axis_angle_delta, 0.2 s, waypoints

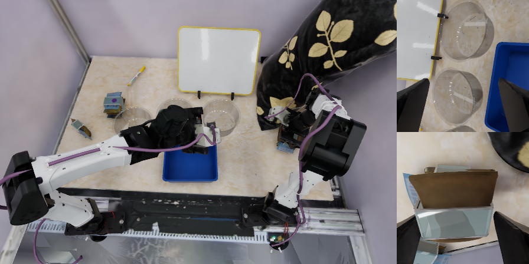R 289 -443 53, 14 22 -97, 93 -37 5, 87. L 258 -62 214, 49 -70 -51, -79 -10 -61, 87. Camera -123 -47 864, 49 -2 -87, -5 -100 0

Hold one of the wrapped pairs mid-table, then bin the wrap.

right position: -0.3 0.3 -0.6; rotation: 0.09 -0.19 -0.98 0.8
left position: 0.0 0.0 -0.1; rotation: 0.52 0.71 0.47 0.4
